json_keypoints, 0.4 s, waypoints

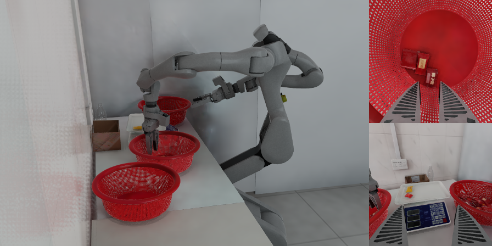R 350 -246 222, 92 3 -38, 3 -100 -1, 119. L 522 70 60, 0 0 -100, 31 95 0, 46. Camera 100 1841 868, 14 -93 -34, -99 -14 0
{"right": {"points": [239.0, -250.3, 267.7, 347.9, -176.8, 223.2, 352.0, -315.8, 221.2]}, "left": {"points": [521.8, 70.4, 180.0, 532.3, 101.7, 60.0, 511.7, 38.5, 60.1]}}

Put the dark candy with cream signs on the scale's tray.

{"left": {"points": [523.7, 74.2, 145.6, 534.6, 105.7, 25.5, 512.3, 42.1, 25.7]}}
